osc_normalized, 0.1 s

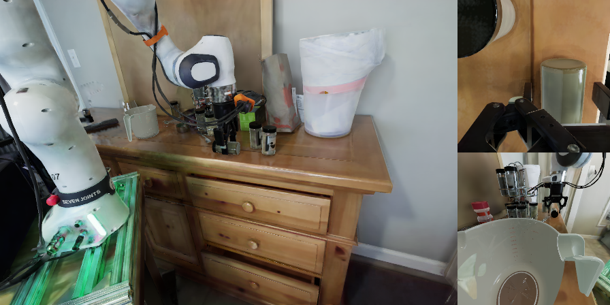R 419 86 22, -1 -1 -100, -67 -74 1, 66. Camera 230 -576 364, 24 85 -46, 94 -32 -11

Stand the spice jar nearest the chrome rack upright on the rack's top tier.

[-0.001, -0.001, -0.002, 0.000, 0.000, 0.000, -0.50]
